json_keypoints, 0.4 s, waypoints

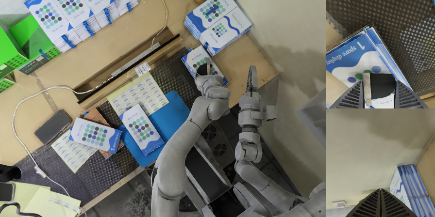R 441 -385 194, 73 -66 -17, -9 16 -98, 0. L 544 -246 64, 42 -25 -87, 52 85 0, 55. Camera 393 86 1403, 10 -7 -99, -57 -82 0
{"right": {"points": [353.0, -306.0, 215.2, 441.8, -386.6, 204.1, 440.0, -383.4, 184.4]}, "left": {"points": [493.9, -215.1, 169.1, 563.2, -213.8, 64.3, 524.2, -277.4, 64.2]}}

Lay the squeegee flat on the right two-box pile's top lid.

{"right": {"points": [352.9, -306.0, 215.0, 441.8, -386.5, 203.9, 439.9, -383.3, 184.2]}, "left": {"points": [491.8, -216.3, 161.0, 559.2, -216.2, 55.7, 523.1, -276.2, 55.8]}}
